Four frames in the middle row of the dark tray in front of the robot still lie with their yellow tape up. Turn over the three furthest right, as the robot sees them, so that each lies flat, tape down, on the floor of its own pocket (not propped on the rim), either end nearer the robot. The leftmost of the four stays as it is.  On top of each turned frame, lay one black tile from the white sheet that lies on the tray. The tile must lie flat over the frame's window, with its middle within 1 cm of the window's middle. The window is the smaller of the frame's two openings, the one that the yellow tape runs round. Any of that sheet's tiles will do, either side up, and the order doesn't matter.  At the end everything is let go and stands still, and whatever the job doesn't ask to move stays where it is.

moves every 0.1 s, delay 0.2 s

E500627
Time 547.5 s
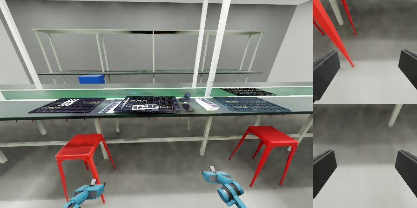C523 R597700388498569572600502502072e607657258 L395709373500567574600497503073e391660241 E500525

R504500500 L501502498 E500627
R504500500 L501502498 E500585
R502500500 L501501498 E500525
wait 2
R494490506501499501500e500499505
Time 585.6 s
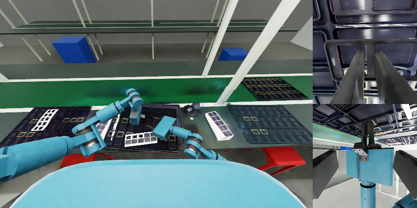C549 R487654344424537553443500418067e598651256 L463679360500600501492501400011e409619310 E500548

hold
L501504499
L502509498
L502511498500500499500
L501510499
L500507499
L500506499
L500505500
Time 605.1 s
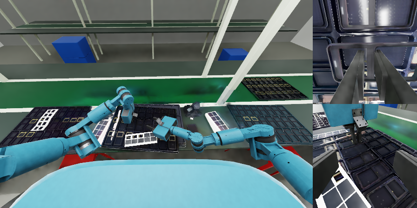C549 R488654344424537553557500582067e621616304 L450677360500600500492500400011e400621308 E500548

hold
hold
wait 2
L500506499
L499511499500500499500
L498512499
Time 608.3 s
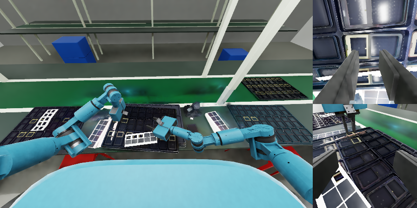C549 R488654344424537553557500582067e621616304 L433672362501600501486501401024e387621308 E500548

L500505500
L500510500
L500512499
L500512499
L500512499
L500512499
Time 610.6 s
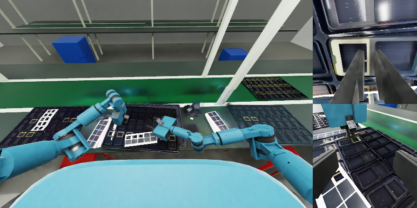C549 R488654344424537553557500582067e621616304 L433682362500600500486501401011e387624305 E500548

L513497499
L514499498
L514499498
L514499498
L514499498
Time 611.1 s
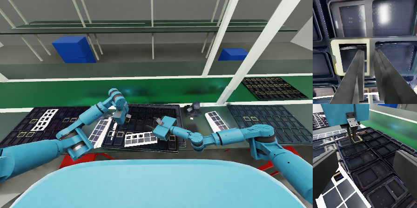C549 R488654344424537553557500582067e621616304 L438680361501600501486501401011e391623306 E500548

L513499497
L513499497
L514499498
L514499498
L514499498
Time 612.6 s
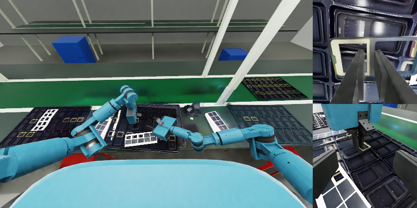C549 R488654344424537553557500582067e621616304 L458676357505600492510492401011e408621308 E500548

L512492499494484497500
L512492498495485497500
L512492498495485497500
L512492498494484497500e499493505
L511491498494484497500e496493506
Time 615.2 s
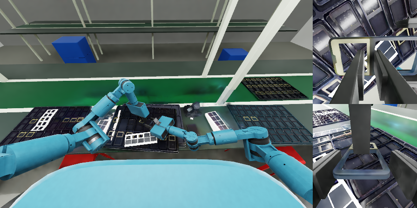C549 R483659348424538553557500582053e616619303 L477662351530593480576464447011e410617311 E500548

R500499500500500500494
R501501500500500500494
R500500500500500500504 L500500500500500500513
L500499500500500499513
L499496501500500500507
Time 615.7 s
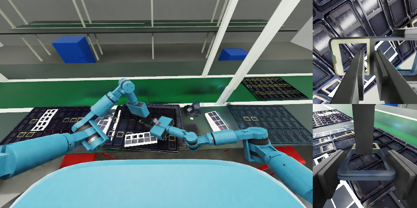C549 R483659348424537553557501582048e616619302 L477662351530593480576464446014e409616312 E500548

L497493502
L498491502e489491508
L498492502e487491508
L496495502
R500500500484507511500 L498496501
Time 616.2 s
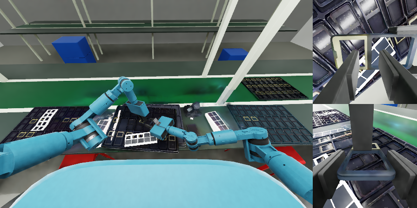C549 R483659348424537553558501582048e616619302 L476659351530593480576464446023e408614313 E500548

R500500500471514521500 L499495501
R500501499477512516500 L499495501
R499501499477511516500 L499495501e492494504
R499499500472514520500 L498496501e491493505
R500500499475512517500 L497496502
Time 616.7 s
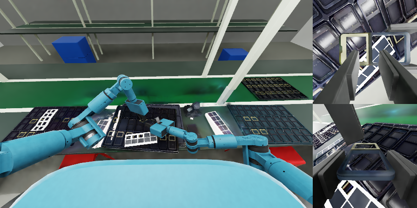C549 R483659348424537553565539565048e616627295 L475657352530593480576464446023e406612315 E500548

R500500499477511516500 L499496501
R500500500475512517500 L499496501
R499500499476512517500 L499497501
R500499499485508511500 L500498501
R500500499485507511500 L499498500e493496503
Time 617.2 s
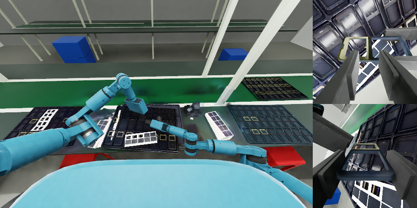C549 R483659348424538553555581521048e613635285 L475655352530593480576464446023e404610317 E500548

R500500500480510514500 L499497500e492495503
R500500500479511515500 L498497501
R499500499482508512500 L499498501
R499500499480509514500e493507489 L500498500
R499499500477512517500 L500497500
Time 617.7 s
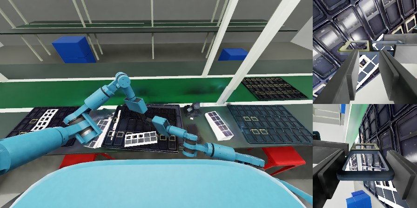C549 R483659348424538553534592483048e610641277 L474654353530593480576464446023e402608318 E500548

R499500499475512517500 L499497501
R499499499484507511500
R500499500481510514500 L500498500
R500500500470515521500 L499498500e493496503
R499500498476511517500 L499498501e493495503
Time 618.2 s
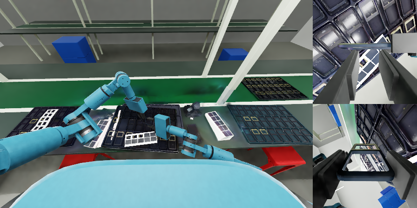C549 R483658348424537553503583445048e604645269 L474653353530593480576464446023e402608318 E500548

R499499499474513518500 L498498501
R500500500464518525500
R498499499461519528500 L500499500
R499499499461519528500 L500499500
R499499499478511516500
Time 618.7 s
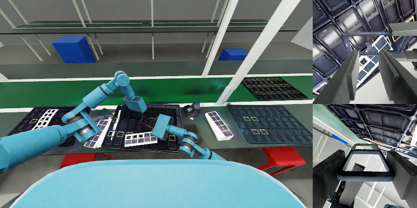C549 R483659348424538553457532416048e594650257 L473652353530593480576464446023e401606319 E500548

R499499499495503503500e498500499
Re505499504
hold
hold
hold
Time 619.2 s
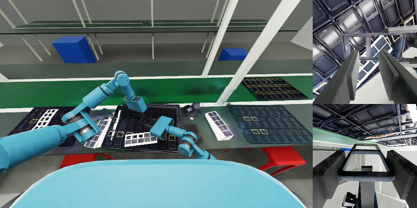C549 R483659348424538553443499418048e586652251 L473652353530593480576464446023e401606319 E500548

L501504500
L503509499499500499500
L504511498
Re507499505 L505511497498500500500
Re508499506 L505511497
L505511498
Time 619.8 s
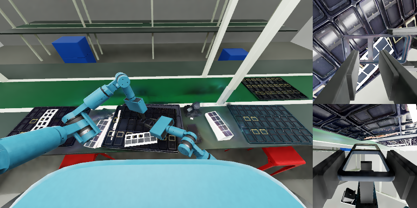C549 R482659348424538553442499418048e586652251 L474655353531593479576463447023e401607318 E500548

L504511498499500500500
L503510497
L502505498e498498501
L501504499e497497502
Re508499506 L500505499
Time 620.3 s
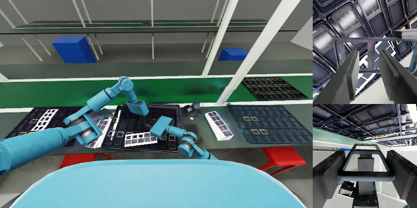C549 R483659348424538553443499418048e588652252 L477660352531592478576462447023e403609317 E500548

Re508499506 L501504499
L501504499
L501502499500500500484
L501501499499500500484
L500500500500501500493
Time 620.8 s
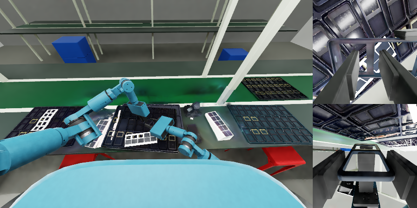C549 R483659348424538553442499418048e589651254 L477662351531592478576462447019e402609317 E500548

hold
hold
hold
R500500500500500500520 L500500500500500500505
R500500500500500501520
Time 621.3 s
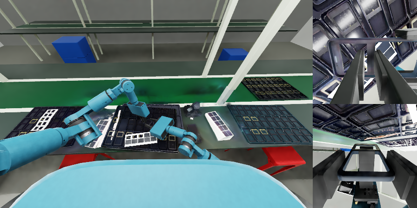C549 R483659348424538553442499418048e590651254 L477663351531592477576462447011e402609317 E500548

R500500500500500500511
hold
hold
hold
R503497498 L498497501
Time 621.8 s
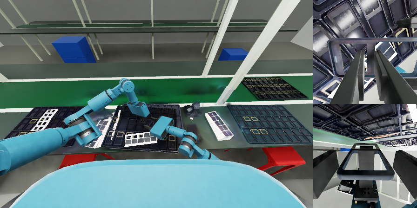C549 R483659348424538553442499418067e590651254 L477663351530592477576462447011e402609317 E500548

R506494496 L495494503
R508493495 L494493505
R508493494 L494492505
R508493494 L495492504
R508493495e511500500 L494493504
R505496497e508499501 L496496503
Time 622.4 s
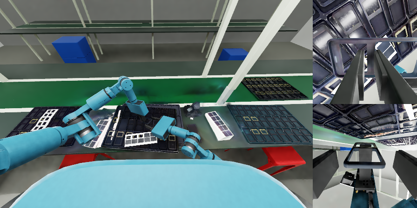C549 R486655345424537553443500418067e592652253 L475660353531592477576462447011e401608318 E500548

L499499501
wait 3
L498500501e499500500
L495503502502504500500e498502499
L489507503504508500500e496505497
L484511504506511501500e493507496
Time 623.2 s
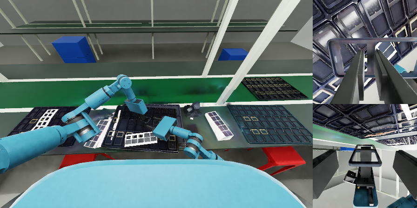C549 R488654344424538553443499418067e595652252 L474659354530593478575462446011e400607318 E500548

L480514505508513501500e491509495
L476516506509516502500e489510493
L472517506509519503500e489511493
L471517506509520503500e489511492
L470517506509521503500e487512491
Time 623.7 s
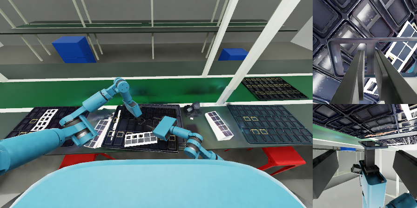C549 R488654344424538553442499418067e595652252 L463665357523596484559473424011e396611316 E500548

L468517505508521504500e487512490
L468516504508521505500e488512490
L469514504507521505500e488511490
L471513503506520505500e488510491
L474511502505518505500e489509491
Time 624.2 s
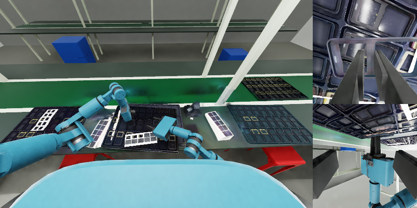C549 R488654344424538553442499418067e595652252 L447674361511599494524491403011e390617312 E500548

L477509501504515505500e491508492
L481507501503512504500e493506493
L486504501502509503500e494504495
L492502501501505502500e496502497
L497501500e498501499
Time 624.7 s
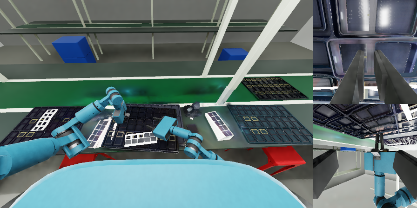C549 R488654344424538553443499418067e595652252 L435678362502600500495500400011e386621308 E500548

hold
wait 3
R504497500 L498504499
R508494499 L496508499500500499500
R509493499 L496510498
R509493499 L496510498
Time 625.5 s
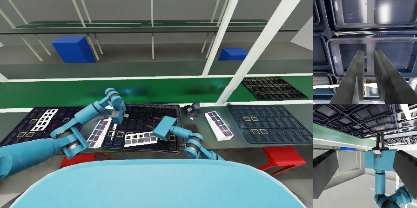C549 R488653344424538553443500418067e595652253 L433680362501600500492501400011e385622307 E500548

R509493499 L498508499
R509493499 L499506500
R509493499 L500504500
R509494499 L499504500
R509494499 L499502500500500499528
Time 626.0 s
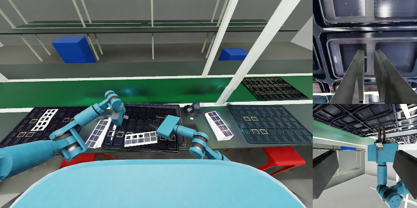C549 R493650343424538553443500418067e599651253 L432684361501600500492501400011e383623305 E500548

R508494499 L500500500500500499528
R505495499 L500499500500500500518
R505496499 L500496500
R505496500 L500493500
R505497500 L500493500
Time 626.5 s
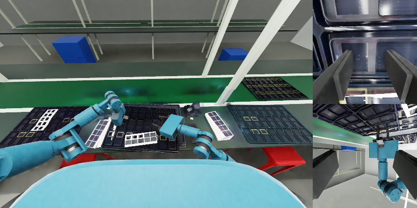C549 R497647343424538553443500418067e602651253 L431685361502600501492501400038e383624305 E500548

R504497499 L500493500
R504497499 L500494500
R503497500 L500494500
R503497500 L500495500
R503497500 L500495501
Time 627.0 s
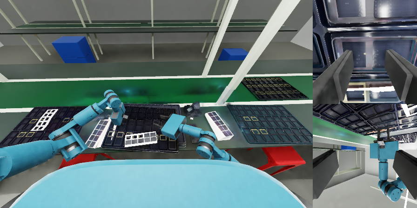C549 R499645342424538553443500418067e604651254 L431682361502600500492500400038e383623305 E500548

R503498500 L500495501
R502499500 L501496500
R502499500 L501497500
R502499500 L500497500
R502498500 L500497500
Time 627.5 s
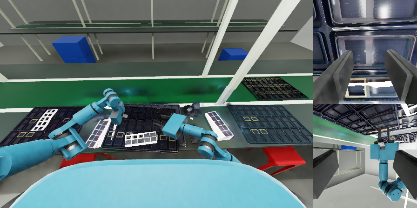C549 R500644342424538553443500418067e605651254 L431680361502600500492500400038e383622306 E500548

R502498500 L500497500
R501499499 L500497500
R502499499 L500497500
R502498500 L500497500
R502498500 L500497500
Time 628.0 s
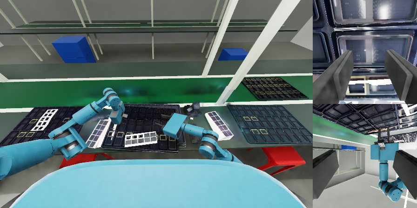C549 R501644342424538553443500418067e606651254 L431679361502600500492500400038e383622306 E500548

L500497500
R501499500 L500497500
R502499500 L500497500
R502499500 L500497500
L500498500
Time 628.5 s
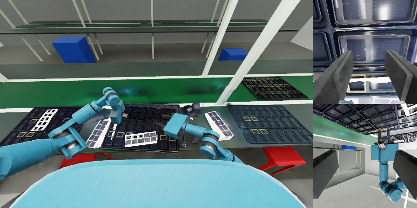C549 R502643342424538553443500418067e606651254 L432677361502600500492500400038e383622307 E500548

hold
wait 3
L505501491e505506495
L518505467500500502500e517523482
L531507441500498503500e532540465
L536502425500494501500e542548451
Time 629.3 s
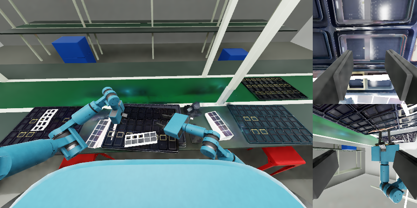C549 R503643342424538553443500418067e607651254 L432677358501600501493501400038e385624304 E500548

L531495422500490499500e543545445
L521492433499489497500e537534449
L512494457499492497500e524520465
L505498482500496498500e510508485
L502500496
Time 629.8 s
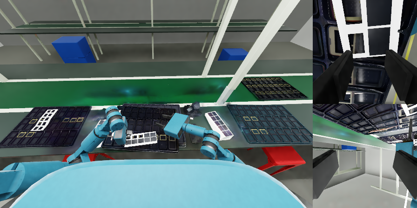C549 R503643342424538553443499418067e607651254 L445676325499600501506501400038e402643283 E500548

hold
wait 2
L502504500
L505509500501499501500
L506511500502498501500
L506512499
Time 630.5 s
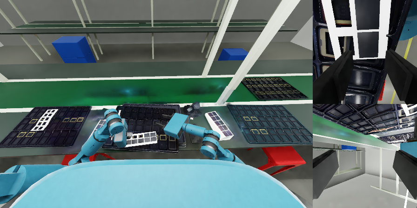C549 R503643342424538553443499418067e607651254 L446676321501600501510501401038e404645279 E500548

L503507499
L501506500501500500500
L501508500
L500506499
L500504500
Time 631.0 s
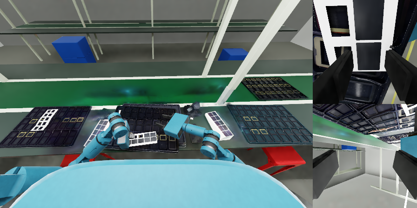C549 R503643342424538553443499418067e607651254 L449681322500600504512504401038e404647276 E500548

L500504501
L500503500500500501488
L500501500500500501488e504501497
L500500500500500500493
hold
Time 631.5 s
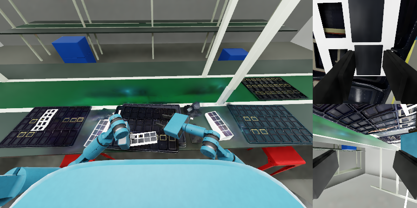C549 R503643342424538553443499418067e607651254 L449683322500600504512504401032e403647276 E500548

hold
hold
L500494500500500500507
L500488500
L500485500
L500485500
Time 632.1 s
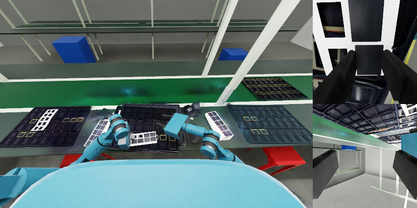C549 R503643342424538553443499418067e607650254 L448682321499600504512504401030e405647275 E500548

L501486501
L501486501
L501491501
L501497501
hold
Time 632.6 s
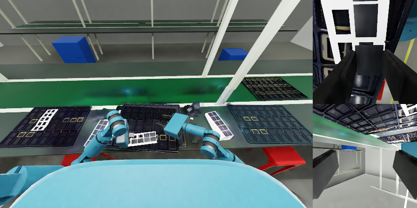C549 R503643342424538553443499418067e607650254 L449675321499600504512504401030e407645278 E500548

hold
L500501506500501500500e497498505
L498505522500506502500e489490518
L495508541500511503500e481480535
L487509557499512503500e473470546
L479506566498510502500e469461551
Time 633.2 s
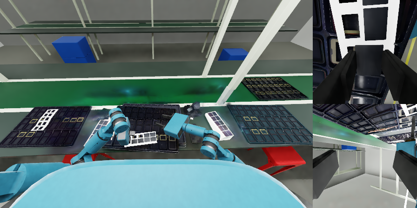C549 R503643342424538553443499418067e607650254 L449676327499600503505503400030e405642284 E500548

L472500569498506500500e468456549
L469494565499503499500e471455543
L472490553500500498500e476462532
L481491533e485475519
L492496513e495489507
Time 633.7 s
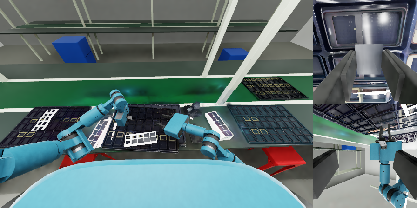C549 R503643342424538553443499418067e607650254 L438678359499600500491500400030e391624306 E500548

L498498503
hold
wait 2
L498504501e499501499
L495511501e497503497
L495512500e496504496
